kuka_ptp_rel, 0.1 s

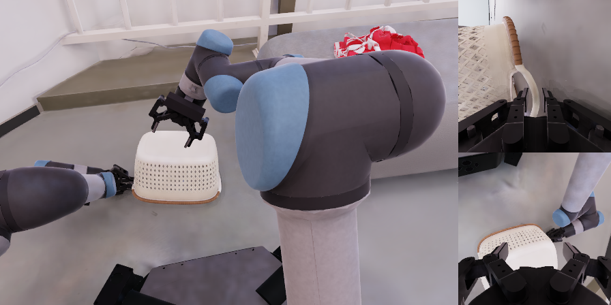R joints -175 -59 87 -121 -64 -152, 650 51 335, 1 45 -89, 37 83 42, 85. L joints -177 -11 59 -131 -155 183, 771 203 37, 0 -91 -42, -8 42 -90, 21. Camera -55 41 965, 69 -14 -71, -20 -98 0

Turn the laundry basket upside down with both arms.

R: GRIP(84.8)
L: PTP_REL {A1 0.70, A2 -0.56, A3 -0.22, A4 2.29, A5 0.12, A6 1.64}
L: GRIP(21.1)
